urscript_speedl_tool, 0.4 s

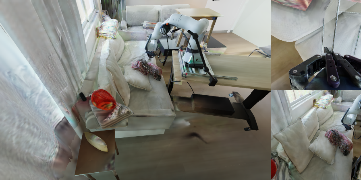R 229 1015 1713, -9 99 14, -85 -15 51, 5. Camera 1098, 0 71 71, 100 0 0

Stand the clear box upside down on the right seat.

speedl(in_tool([-0.011, 0.006, -0.065, 0.00, 0.00, 0.01]), a=5)
rq_move(255)
